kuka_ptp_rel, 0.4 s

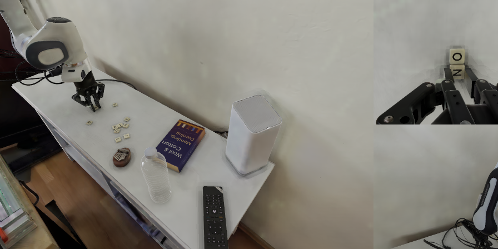R joints 26 41 -2 -137 28 177 86, 421 140 15, -1 0 -100, 100 2 -1, 18. Camera 164 -610 563, 53 48 -70, 65 -76 -3

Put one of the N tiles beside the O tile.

PTP_REL {A1 0.22, A2 -0.04, A3 -0.15, A4 -0.03, A5 -0.04, A6 -0.09, A7 0.12}
GRIP(34.3)
